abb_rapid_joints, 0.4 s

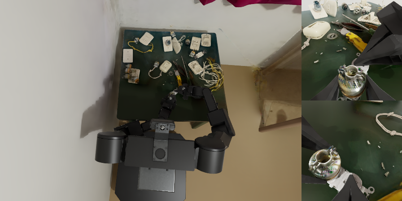R joints -26 30 31 -73 -9 63 8, 432 -121 33, 20 80 -57, 98 -13 15, 0. L joints 13 -2 -66 86 12 46 -20, 397 -93 42, 89 -30 -34, -33 -94 -3, 37. Camera -12 46 1195, 30 1 -96, 7 -100 1
T_ROB_R: MoveAbsJ [-26.4,29.8,30.8,-73.5,-9.5,62.6,7.9], vmax, fine, tool0;
T_ROB_R: g_MoveTo 0.0;
T_ROB_L: MoveAbsJ [13.3,-2.2,-66.1,85.5,11.6,46.2,-20.4], vmax, fine, tool0;
T_ROB_L: g_MoveTo 36.7;

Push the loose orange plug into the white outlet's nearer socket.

T_ROB_R: MoveAbsJ [-25.1,29.7,31.6,-72.4,-9.3,62.4,9.4], vmax, fine, tool0;
T_ROB_L: MoveAbsJ [11.7,-2.7,-66.2,83.0,12.3,45.9,-21.4], vmax, fine, tool0;
T_ROB_L: g_MoveTo 0.0;
